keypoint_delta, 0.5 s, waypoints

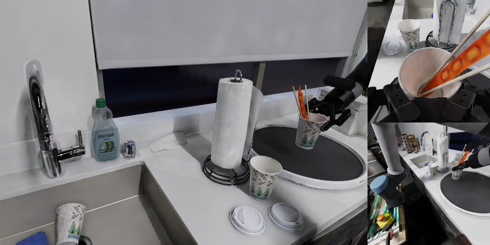R 465 299 701, -72 62 -31, -39 1 92, 78. Camera 472, 2 41 91, 100 -5 0

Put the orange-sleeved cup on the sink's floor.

R400447386502500496499500505
